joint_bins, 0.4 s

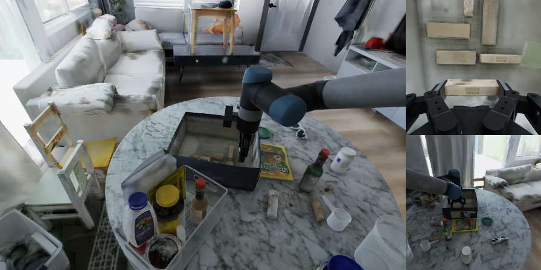R joints -195 -56 87 -121 -90 -55, 685 -47 80, 0 0 -100, 64 -77 0, 70. Camera 376 437 585, 57 -54 -62, -66 -75 4

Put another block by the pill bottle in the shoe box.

128 129 128 127 128 128 91
